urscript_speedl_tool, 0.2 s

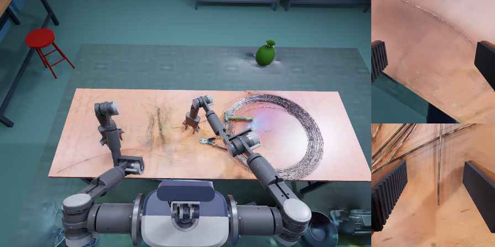R 46 1325 689, -6 100 3, 87 7 -49, 51. L -406 1200 537, -1 100 -8, 77 6 63, 74. Camera 1345, 1 87 49, 100 -1 0

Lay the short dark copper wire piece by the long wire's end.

speedl(in_tool([-0.010, -0.008, 0.011, 0.02, -0.01, 0.00]), a=5) # right
rq_move(110) # right
speedl(in_tool([0.000, 0.000, 0.000, 0.00, 0.00, 0.00]), a=5) # left
rq_move(2) # left
